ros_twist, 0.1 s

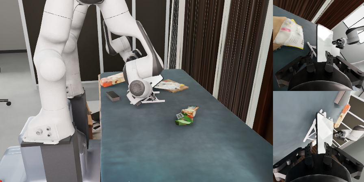R 458 -10 101, 30 87 -39, -56 49 67, 46. L 450 280 111, 32 -87 -38, -54 -50 68, 48. Camera 249 -1242 591, 11 92 -37, 99 -12 -1

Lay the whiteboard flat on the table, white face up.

right_twist: {linear: {x: 0.000, y: 0.008, z: 0.012}, angular: {x: 0.00, y: 0.00, z: 0.00}}
right_gripper: {position: 0.005}
left_twist: {linear: {x: 0.004, y: -0.003, z: 0.001}, angular: {x: 0.04, y: 0.00, z: 0.00}}
left_gripper: {position: 0.008}
